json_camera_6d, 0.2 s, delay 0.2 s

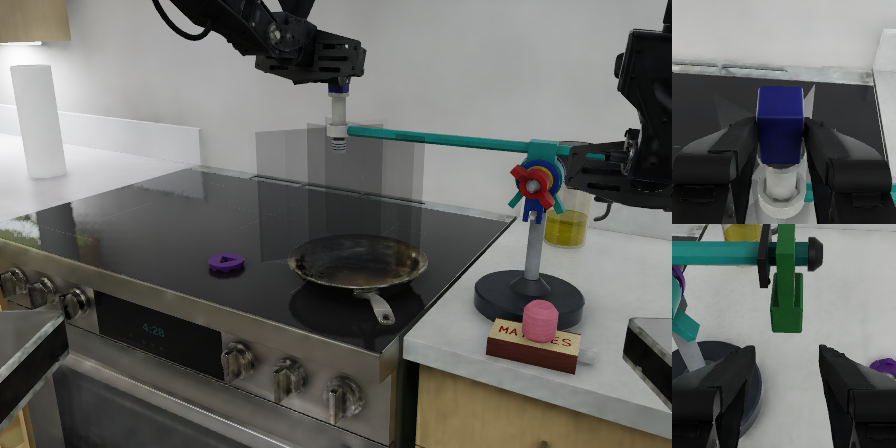R 338 -37 669, 38 4 93, 91 14 -38, 36. L 1 -210 852, 42 -4 90, 90 15 -41, 24. Camera 397, 0 -94 -33
{"right": {"position": [0.338, -0.037, 0.669], "rotation": [0.147, -0.989, -0.017, 0.914, 0.143, -0.379], "gripper": 0.036}, "left": {"position": [0.001, -0.210, 0.852], "rotation": [0.115, -0.988, -0.101, 0.898, 0.147, -0.415], "gripper": 0.024}}

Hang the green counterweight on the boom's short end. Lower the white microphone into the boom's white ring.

{"right": {"position": [0.338, -0.037, 0.669], "rotation": [0.145, -0.989, -0.016, 0.914, 0.141, -0.380], "gripper": 0.036}, "left": {"position": [0.000, -0.185, 0.861], "rotation": [0.118, -0.990, -0.078, 0.899, 0.140, -0.415], "gripper": 0.011}}
